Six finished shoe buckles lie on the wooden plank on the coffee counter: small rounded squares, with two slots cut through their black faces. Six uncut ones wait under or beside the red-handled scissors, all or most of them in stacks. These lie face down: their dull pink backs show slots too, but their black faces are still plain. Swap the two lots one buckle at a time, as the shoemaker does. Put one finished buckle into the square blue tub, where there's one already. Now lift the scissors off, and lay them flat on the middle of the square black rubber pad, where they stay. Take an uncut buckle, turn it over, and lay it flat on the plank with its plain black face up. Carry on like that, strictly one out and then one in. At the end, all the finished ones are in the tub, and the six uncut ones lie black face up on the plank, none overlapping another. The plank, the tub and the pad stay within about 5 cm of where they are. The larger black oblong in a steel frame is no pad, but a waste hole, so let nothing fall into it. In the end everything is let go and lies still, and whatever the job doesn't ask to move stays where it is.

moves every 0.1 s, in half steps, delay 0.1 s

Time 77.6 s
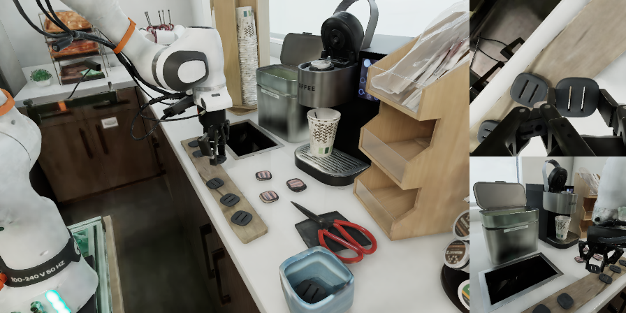C529 R480603433501600500544499590044e406471370

R553432328502522502490
R550454335503522504490
R549470339505522503490
R551482341505522503490
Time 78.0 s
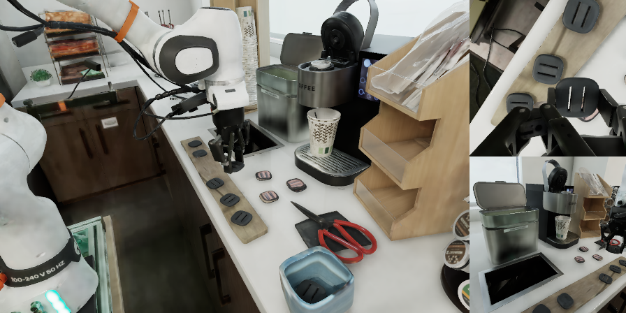C529 R492595406502600499556500583044e397470364

R553488342503522504490
R557490342503520504490
R561492343503520504490
R570492345503520504490
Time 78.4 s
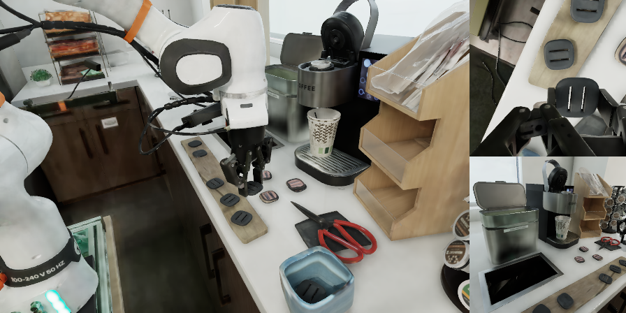C529 R501594380502600499568499574044e398470361

R578494346503518504490
R582496345501514506490
R583498347501510506490
R578504358501504506490
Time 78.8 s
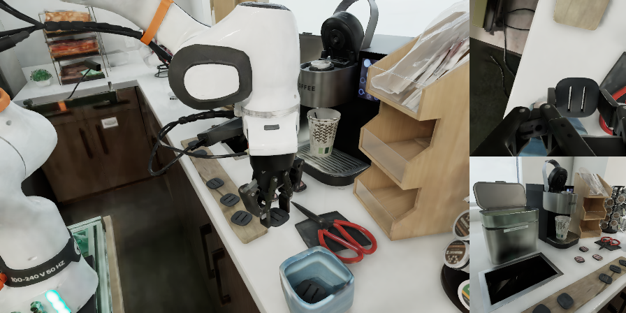C529 R512593355503600499576498565044e405470358

R572508369503500506490
R557514407503498506490
R542520438503496506490
R526516473503494506490
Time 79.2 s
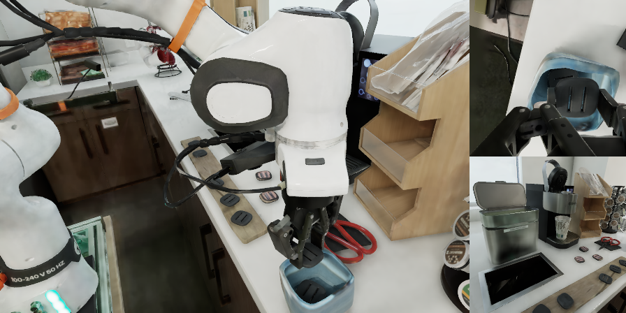C529 R521595335503600499579499562044e416472354

R517510493503494506490
R511500502503494504490
R507494503505494503490
R505492503504494501490
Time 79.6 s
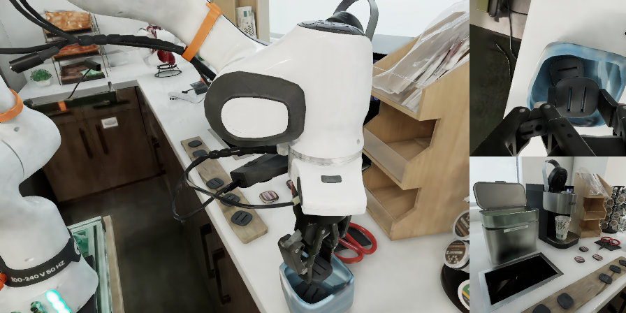C529 R523598333501600499578500562044e420474353

R505490503504494501490
R505490503504496501490
R503492506
R501494506
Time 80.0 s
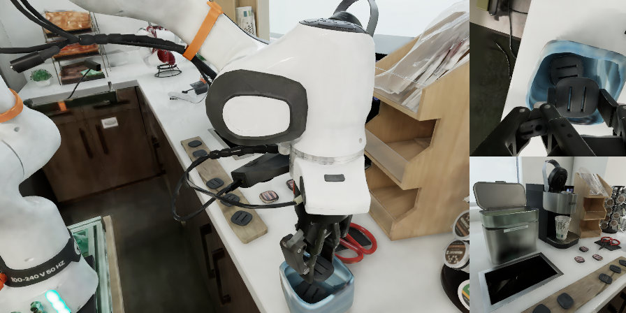C529 R523597332501600499577500563044e420474353

R501498506
R501500506
R501502504
hold
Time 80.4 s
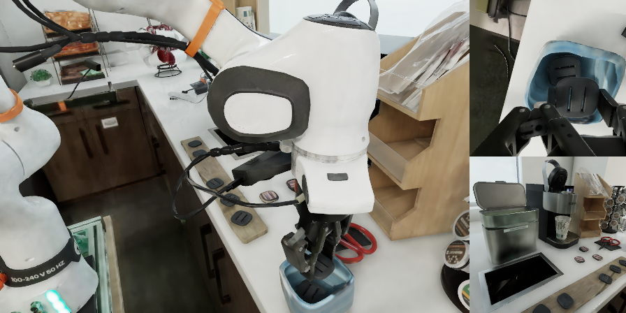C529 R524597333501600500577499564044e420474353

hold
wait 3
R500514500
R500530500
R500556500
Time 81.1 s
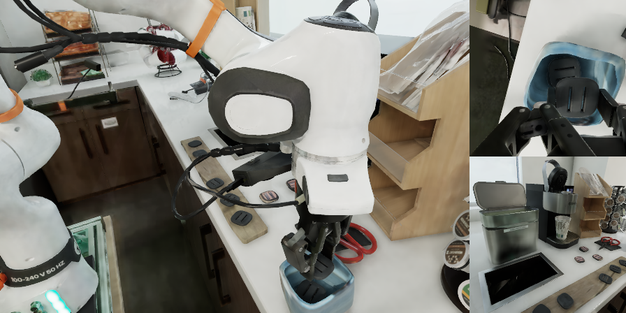C529 R523597333500600501577499564044e421474353

R502576500
R502574500
R500562500
R500538500499498496514
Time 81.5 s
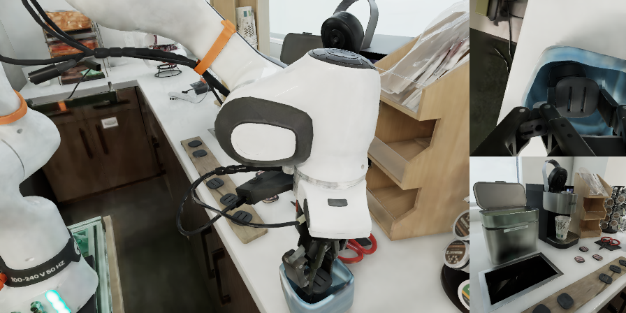C529 R523606333499600501577500563044e426476352

R500516500499498496508
R500504500499498496508
hold
hold
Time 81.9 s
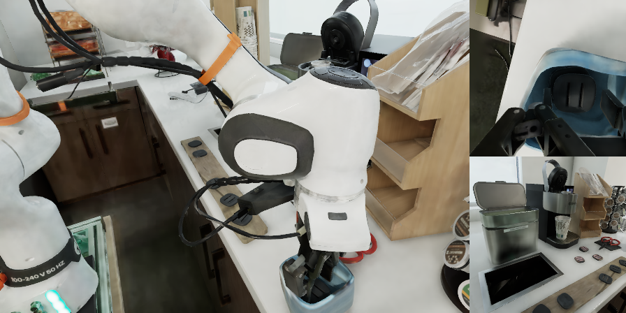C529 R523610333498600501577501564051e429477352

hold
hold
hold
R494500501
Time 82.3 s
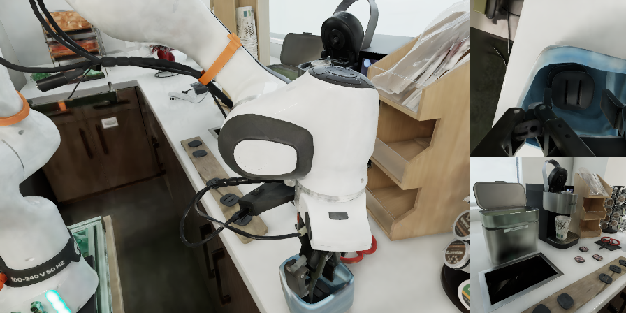C529 R524610333499600501577500564051e429477352

R494498501
R496496503
R496480503
R498464500
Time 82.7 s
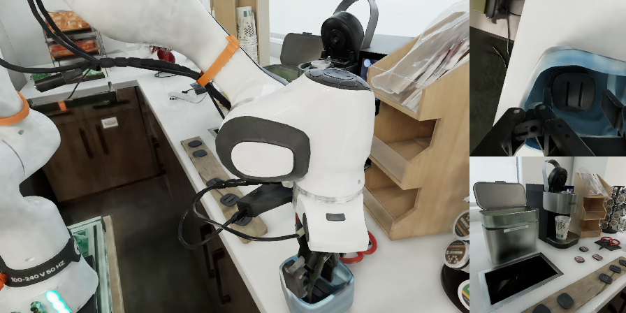C529 R524610333500600501577500564051e428477352

R498436500
R494414501
R495414515496500499500
R497422529491500495500
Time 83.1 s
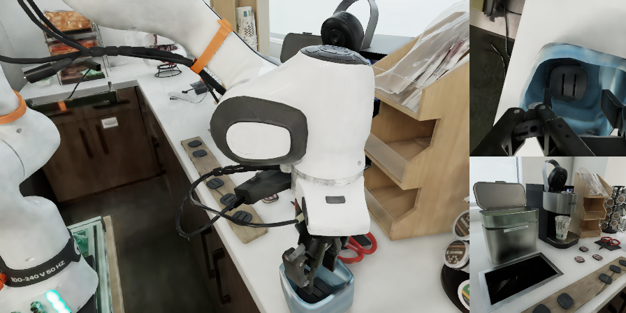C529 R524602333502600501577498564051e424475353

R501450573475498484524
R500476612461498474524
R504494648453498466522
R497502620465500472513
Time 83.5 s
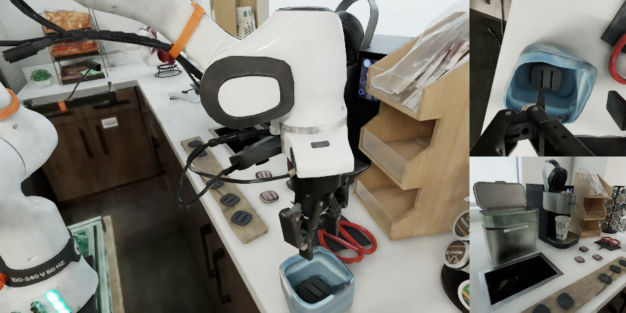C529 R526594344512599489575499566067e416472356

R500500614466500469505
R504496566475502474500
R514496579468500469500
R513498563475502474500
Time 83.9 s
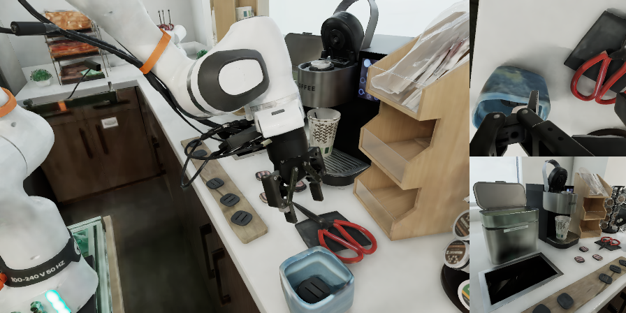C529 R526594362526593473573499568076e412471360

R519500598468500467500
R522516626461500462500
R529530653452500458500
R539542674458500461500
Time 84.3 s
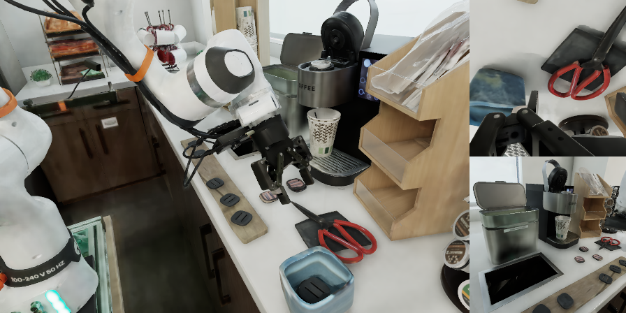C529 R525595377541581459571500571076e414472364

R551550684467500465500
R560554666481502475500
R563556647489504484500
R559560601496506489500
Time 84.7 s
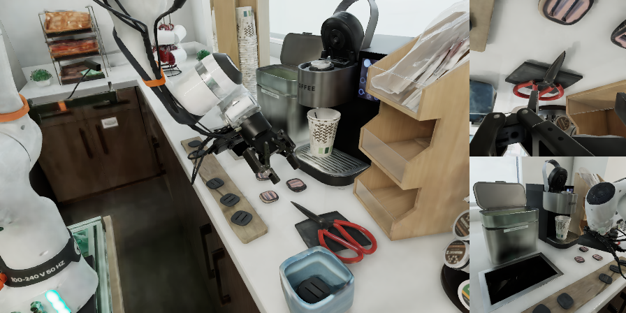C529 R525601404552568448569502572076e426478374

R555562567498506490500
R547562534498506490500
R539558515498504490500
R534544508499504492500
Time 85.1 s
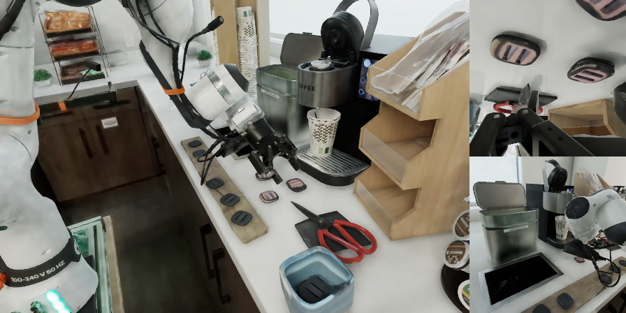C529 R528610414553567447569502572076e437485380

R532530507499504492500
R530514507498504490500
R530502509498502490500
R528498507498502490500
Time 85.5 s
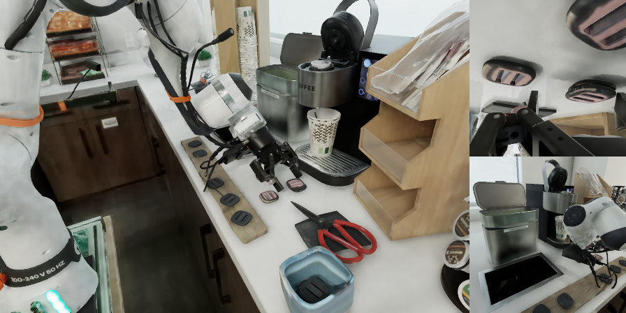C529 R529615414552567447570502571076e441488382

R527496505498502490500
R527498505498502490500
R527498503498502490500
R521500504499502492500
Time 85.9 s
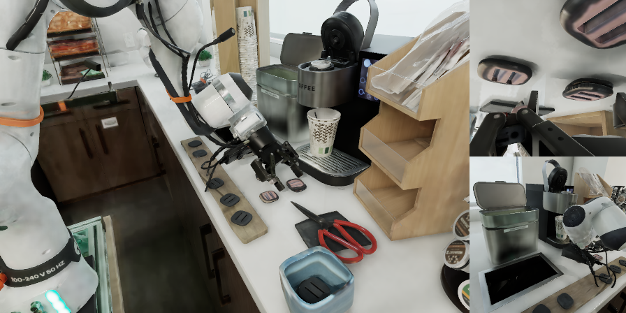C529 R530615414553566447570501571076e441488382

R515502503
R509502503
hold
hold
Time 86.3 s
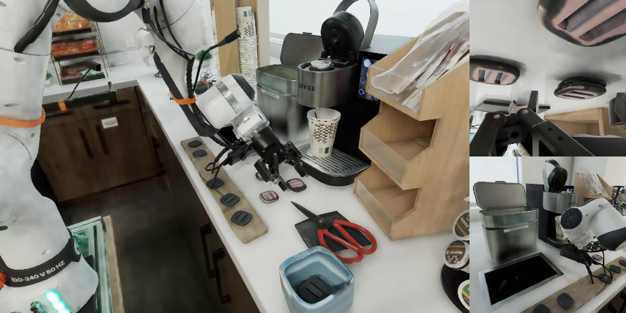C529 R532615415554564446571500571076e442490383

hold
R498498498
R496498499
R498498498
R498498498
R498498498
R498498498
R498498498
R498498498
R498498498
R498498498
R498498498
R498498498
R498498498
R498496498
R498496498
R498496498500500500460
R498498498500500500460
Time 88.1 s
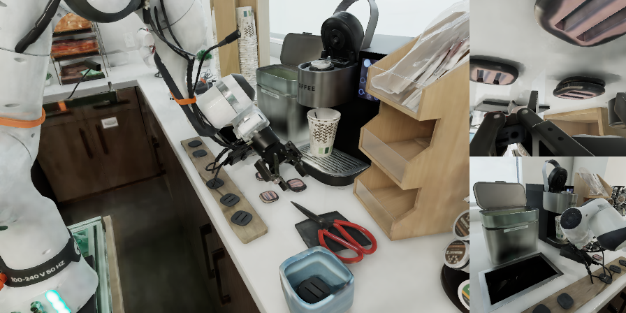C529 R532615415555564446571500571075e443490383

R498498498500500500460
R498500500500500500460
R500500500500500502460
R500500500500502502460
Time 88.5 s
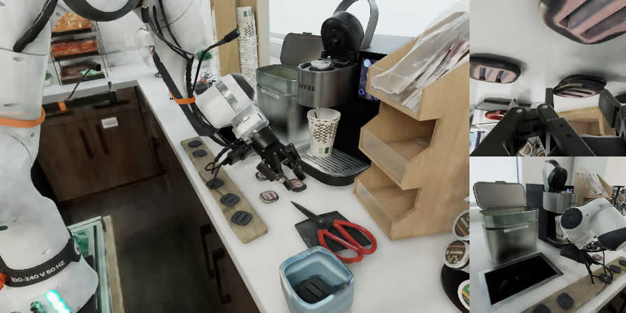C529 R532615415555564446570500571048e442490383

R500500500500502502460
R500502502500502502460
hold
hold
hold
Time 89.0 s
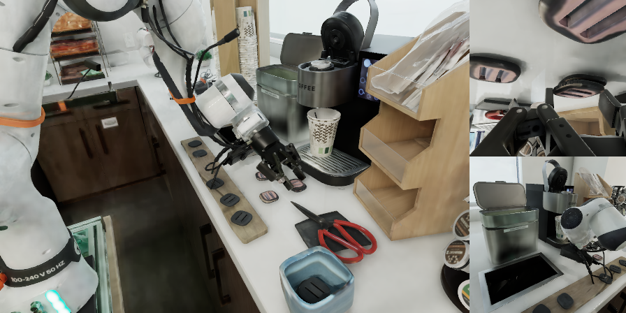C529 R532615415555564446571500571048e442489382

hold
R502494502
R502486502
R502474502
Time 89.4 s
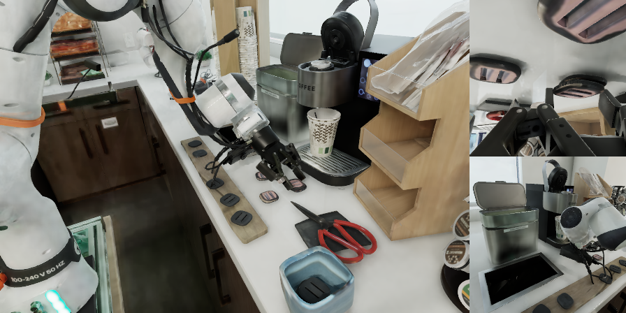C529 R532615415554565446571500570048e442489382

R502462500
R500464500
R498468500
R496480499
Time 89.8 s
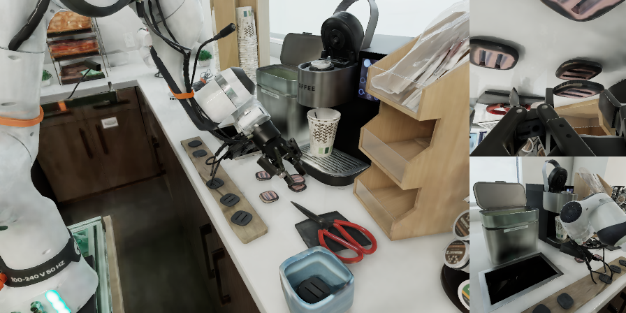C529 R533610415554565446571500570048e440488382

R493490497
R493496497
R493500497
R493500497
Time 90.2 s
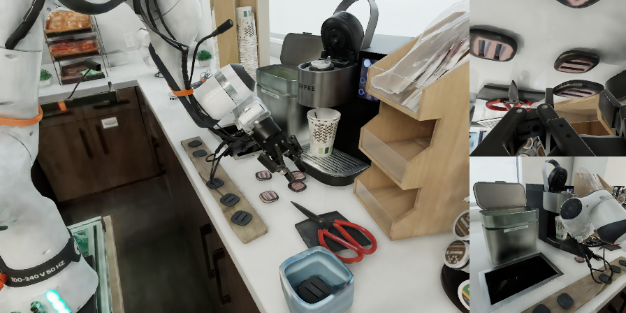C529 R533609415554565446571500570048e439487381

R493500497
R493500497
R494498499
R496498499
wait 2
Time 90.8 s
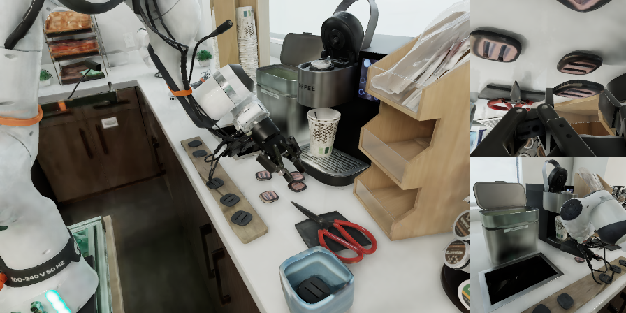C529 R532609415554564445571500570048e439487381

hold
hold
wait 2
R491492506509500506490
R478484512517500513490
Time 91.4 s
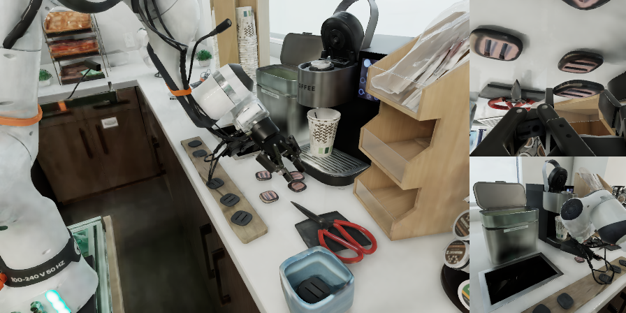C529 R532608415553565445571500570048e438486381

R452468529535500528490
R432452541551502538490
R417450545561502546490
R411452546565502547490
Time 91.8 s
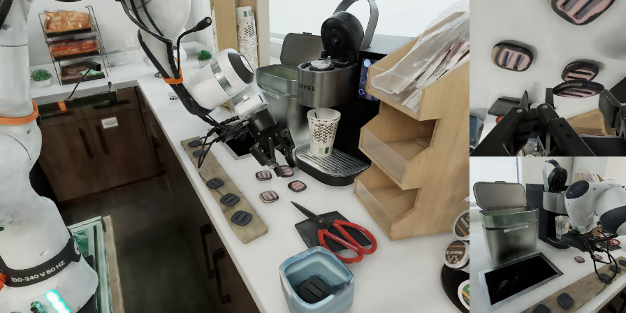C529 R524606420540581457573500568048e433482377

R406468545567502547490
R404484545569502547490
R407496547569504547490
R409500547570504549490
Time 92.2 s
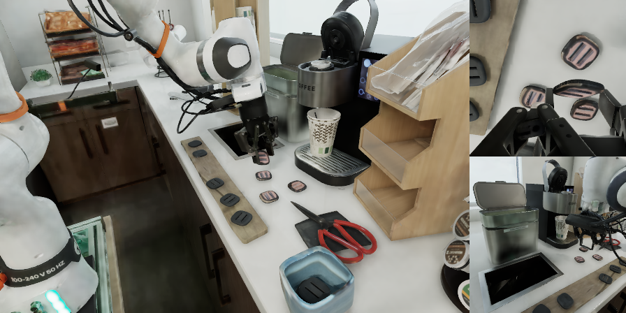C529 R509601427512599488575498566048e422475370

R413500548567506547490
R415500550567506547490
R413500550566506549490
R411498550566506551490
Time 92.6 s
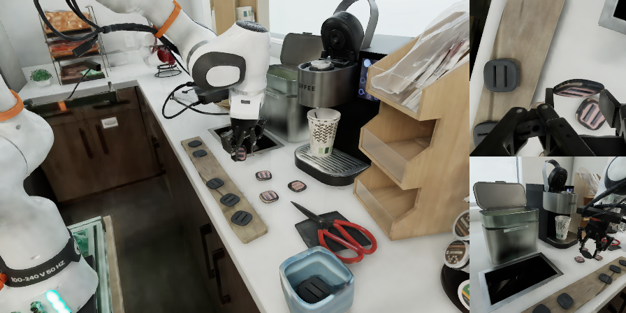C529 R494602435485596525578496562048e418473368

R414496552566506553490
R416496554566506553490
R420500553566506553490
R426504552564506554490
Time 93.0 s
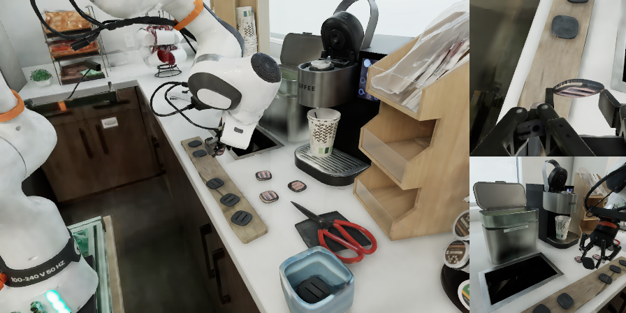C529 R478600443462574555580496559048e421474367

R443512543553506545490
R459516534543504539490
R480530524529504525490
R495542515517502517490
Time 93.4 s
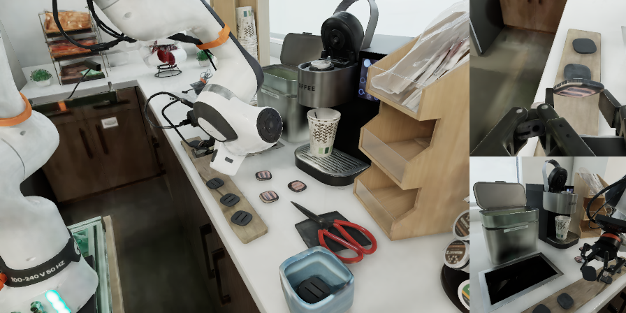C529 R467601449451548572582498557048e431478364

R506548511508502511490
R512550508503502508490
R518544509501504506490
R519538507
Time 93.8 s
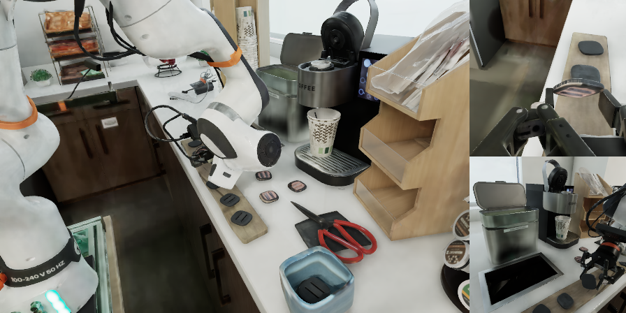C529 R465607449448541575582498558048e438482363

R519530507
R519522507
R518518507
R517516505
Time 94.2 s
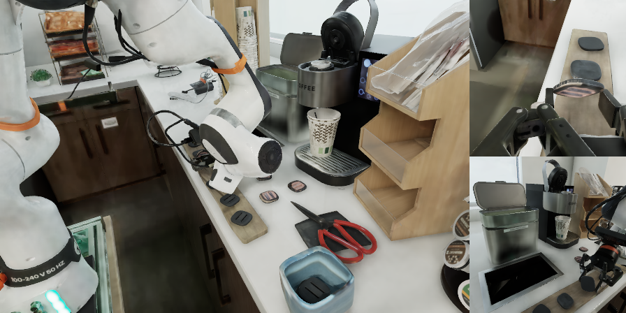C529 R465609450448540575582498557048e441484363

R517516505
R513516506
R509512505
R503506506
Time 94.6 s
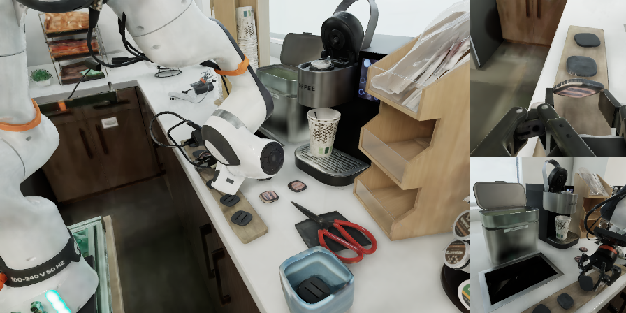C529 R467610450449541576583498556048e442485363

hold
hold
hold
hold
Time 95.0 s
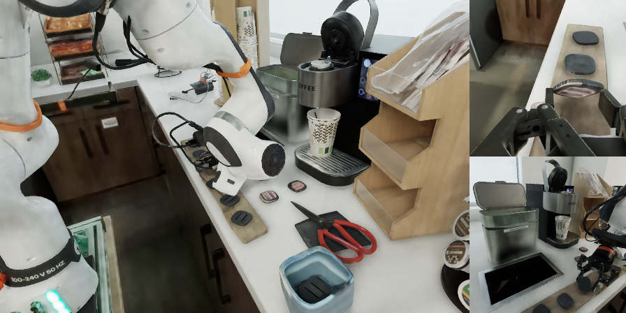C529 R467611451449541576583500556048e444486363

R499498496
R499498496
R499500496
R497504496
R497504496500498500514
R498502498500498500513
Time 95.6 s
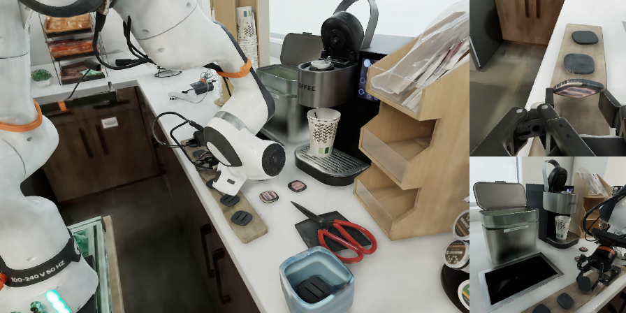C529 R467611451449541576583500556048e444486363

R498502498500498500513
R498502498500498500507
R498502498
R498502498
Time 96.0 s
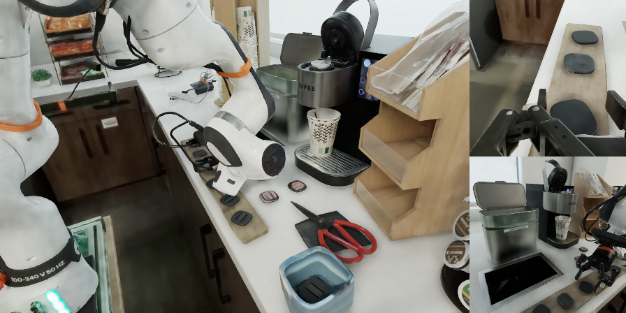C529 R467611451449541576583500556061e444486363

R498502498
R498502498
R497502496
R497502496
R497502496
R498490498500500500524
R498478498500500500524
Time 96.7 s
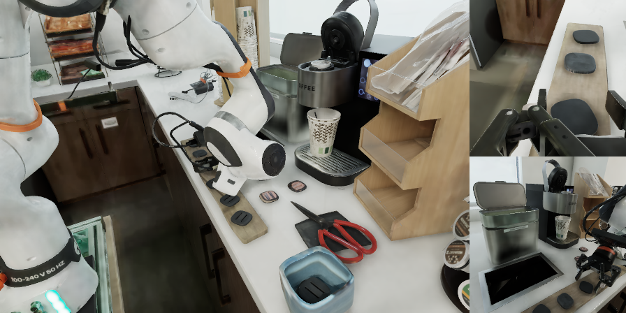C529 R467611450449541575583500556062e443486364

R502458489491500494522
R504438479481498485513
R509436458460496471500
R506442440444496457500
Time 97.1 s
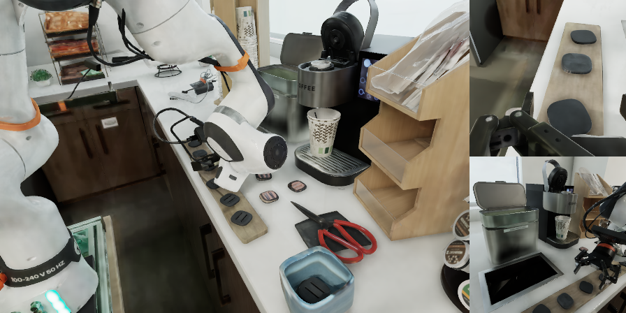C529 R469608449449545573582500557084e439483364

R505460426429496446500
R501476416422496441500
R501490413422496439500
R502500408422498439500
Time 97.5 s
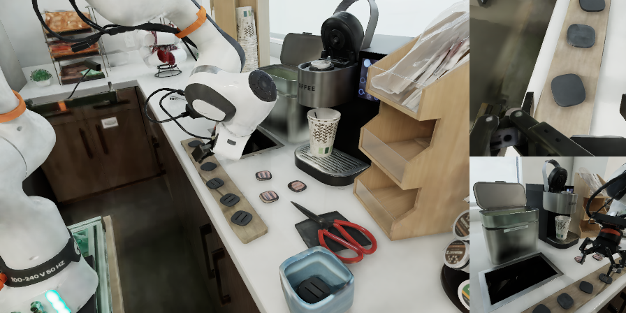C529 R473604441462577551580499561084e419474367

R506512410426498440500
R509520411429498444500
R507534424443500453500
R505546438457500463500
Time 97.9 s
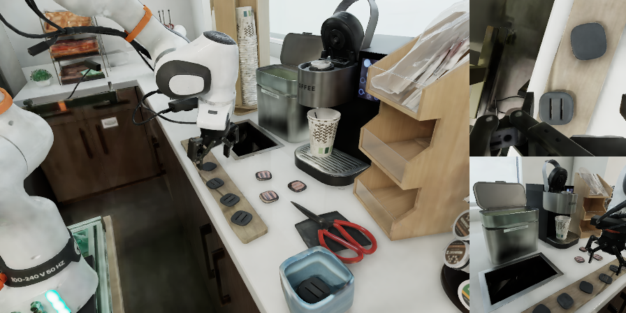C529 R475605430487598515577500563084e403471369

R504554455473502476500
R504558467487502486500
R502550479495502495500
R502542487
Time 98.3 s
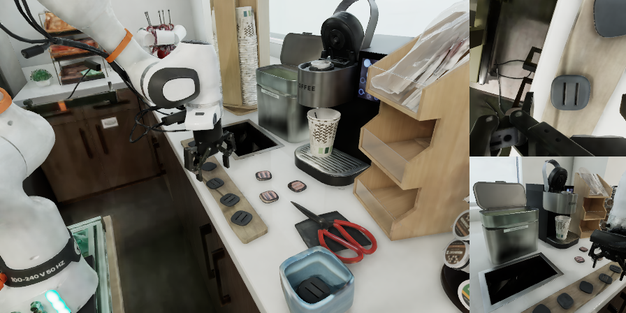C529 R476611424500600500577499564084e402471371

R501528494
R501518496
R500510498
R500506498
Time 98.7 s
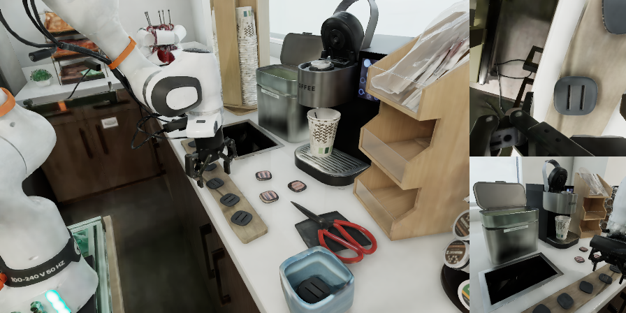C529 R476615423500600500577500563084e406471371

R499506496
R499504496
R499504496
R499502496
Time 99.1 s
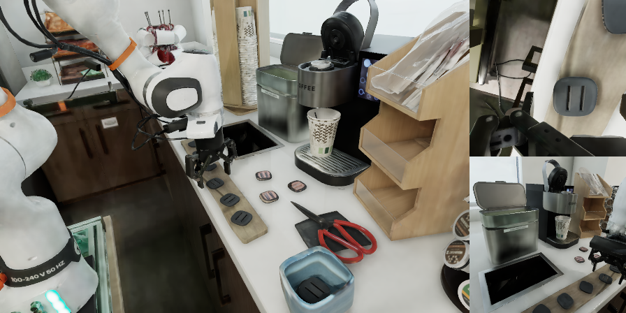C529 R476616423500600500578500563084e406471371

hold
hold
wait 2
R500500500500500500460
R500500500500500500460
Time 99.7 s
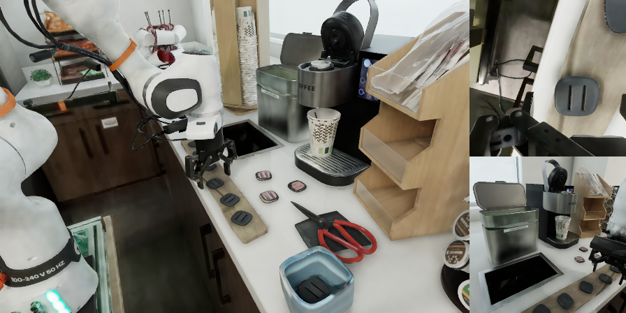C529 R476616423500600500578500563084e406471371

R500500500500500500460
R500500500500500500460
R500500500500500500460
R500500500500500500460
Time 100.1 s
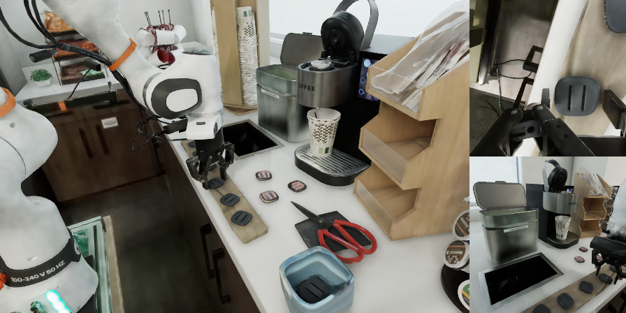C529 R476616423500600500578500563051e406471371

R500500500500500500460
R500500500500500500460
R500500500500500500460
R500500500500500500460
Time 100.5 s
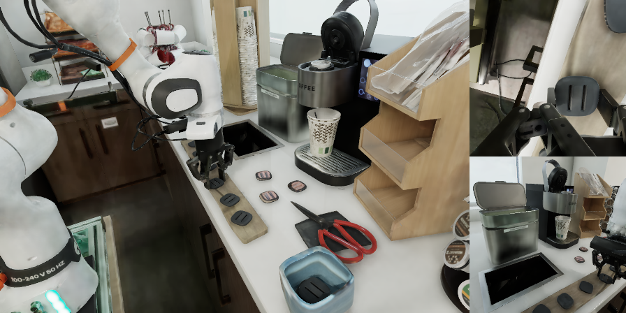C529 R476616423500600500578500563044e406471371

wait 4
R500488500
R500478500
R506454487
R512432474500502500490
R532412431500506500490
R551400398500508500490
